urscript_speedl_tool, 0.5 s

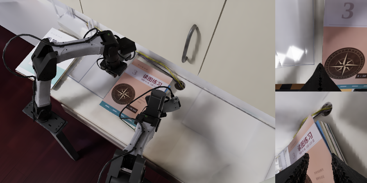R 94 1156 545, 22 66 72, 30 66 -69, 41. L -98 1151 662, 4 100 -2, 84 -4 -53, 0. Camera 1266, 0 89 45, 100 0 0

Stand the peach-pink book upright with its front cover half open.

speedl(in_tool([0.001, -0.001, 0.000, 0.00, 0.01, 0.00]), a=5) # right
rq_move(145) # right
speedl(in_tool([0.000, 0.002, 0.014, -0.01, 0.00, -0.01]), a=5) # left
rq_move(255) # left
